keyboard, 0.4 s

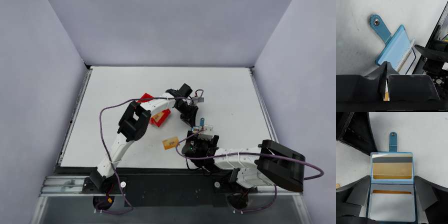R 169 823 336, 19 40 90, 98 -1 -20, 94. L 142 833 410, 69 66 -29, 45 -71 -55, 0. Camera 857, 0 86 51, 100 0 0

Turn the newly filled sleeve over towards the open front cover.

R> a1 r2 s1
